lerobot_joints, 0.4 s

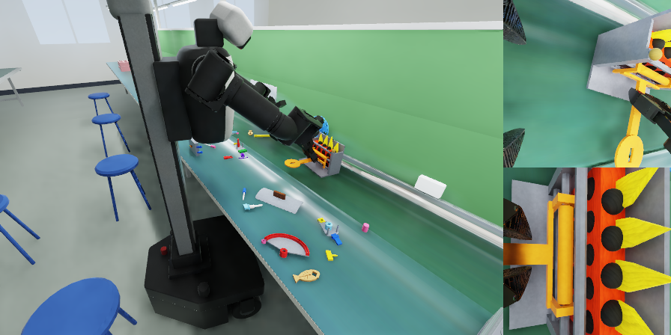R joints 122 -166 -101 -75 -105 27 -60, 534 31 38, 49 7 -87, 14 -99 0, 31. L joints 115 111 86 -89 48 8 -37, 458 263 65, 23 -62 -75, -93 -37 2, 92. Camera -78 -940 647, 23 83 -51, 96 -27 0
{"right_j1.pos": 121.9, "right_j2.pos": -166.1, "right_j3.pos": -100.9, "right_j4.pos": -74.9, "right_j5.pos": -105.1, "right_j6.pos": 26.8, "right_j7.pos": -59.7, "right_grip.pos": 34, "left_j1.pos": 115.4, "left_j2.pos": 111.0, "left_j3.pos": 85.6, "left_j4.pos": -88.8, "left_j5.pos": 47.7, "left_j6.pos": 7.6, "left_j7.pos": -36.7, "left_grip.pos": 100}

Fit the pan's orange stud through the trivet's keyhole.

{"right_j1.pos": 121.6, "right_j2.pos": -163.8, "right_j3.pos": -102.1, "right_j4.pos": -80.4, "right_j5.pos": -107.3, "right_j6.pos": 27.3, "right_j7.pos": -63.8, "right_grip.pos": 34, "left_j1.pos": 115.4, "left_j2.pos": 111.0, "left_j3.pos": 85.6, "left_j4.pos": -88.8, "left_j5.pos": 47.7, "left_j6.pos": 7.6, "left_j7.pos": -36.7, "left_grip.pos": 100}
